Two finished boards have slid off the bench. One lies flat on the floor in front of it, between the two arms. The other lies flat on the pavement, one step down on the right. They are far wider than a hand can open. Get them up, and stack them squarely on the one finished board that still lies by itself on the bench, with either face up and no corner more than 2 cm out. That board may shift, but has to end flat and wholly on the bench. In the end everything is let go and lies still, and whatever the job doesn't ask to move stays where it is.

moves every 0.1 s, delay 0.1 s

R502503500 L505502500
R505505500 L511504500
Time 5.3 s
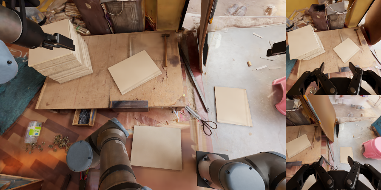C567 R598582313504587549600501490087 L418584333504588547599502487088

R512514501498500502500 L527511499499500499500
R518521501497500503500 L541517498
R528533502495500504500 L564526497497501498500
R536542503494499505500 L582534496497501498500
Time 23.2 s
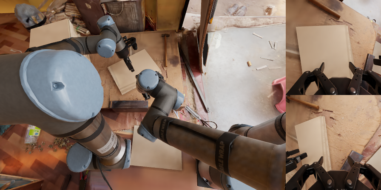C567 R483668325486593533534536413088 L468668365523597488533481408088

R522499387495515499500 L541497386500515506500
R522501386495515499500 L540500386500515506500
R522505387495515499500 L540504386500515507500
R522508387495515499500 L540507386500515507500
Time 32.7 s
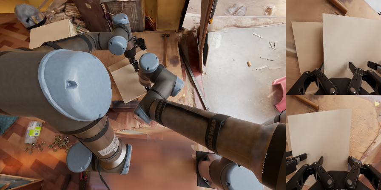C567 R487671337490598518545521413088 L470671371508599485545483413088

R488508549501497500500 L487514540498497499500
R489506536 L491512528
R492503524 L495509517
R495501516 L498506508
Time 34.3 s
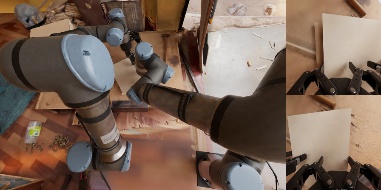C567 R482675353490598518548521415088 L463675386509598485549482414088

R483509519 L486514513
R487509515 L490514509
R491508511 L495513505
R495507507 L498512502
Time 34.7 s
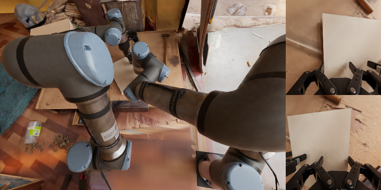C567 R478677356490598518548521415088 L459678390508599485549483414088

R496506505 L500511500
R498505504 L500510500
R498504503 L501508499
R499503503 L501507499
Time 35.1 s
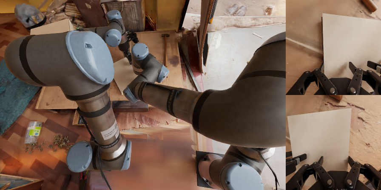C567 R478680357490598519548521415088 L459680390508599485549483414088

R499502503 L501506498
R499500503 L501505498
R499500502 L501504498
R499500502 L501504498
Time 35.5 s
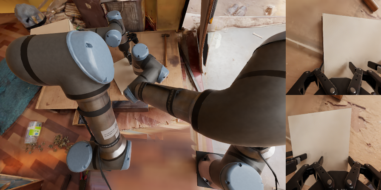C567 R477680357489598519548522415088 L459680391508599485549483414088

R499500502 L501504498
R499500502 L501504497
R499500502 L501504497
R499500502 L501504497
R500501501 L500503498500500500500
R501503500 L500503499
R502503498500500500500 L498502501
R503503496 L497502504
R504498494 L496497505
R505494493 L496493507
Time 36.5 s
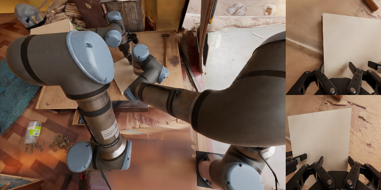C567 R478681357489598519548522415088 L459681391508599485549483414088

R504486493 L496487506
R503481493 L497483504
R504466490 L497468501
R504453487 L498453499
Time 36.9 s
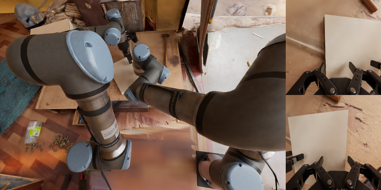C567 R479678355489598519548522415088 L458678392508599485549483414088

R505441484 L498441497
R506433482 L498434496
R506436483 L498437496
R505440484 L498442496
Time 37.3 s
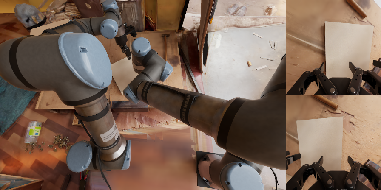C567 R480666352489598519548522415088 L457666391508599485549483414088

R504453488 L498454497
R503464491 L498465498
R502476494 L498477499
R501485497 L499486500
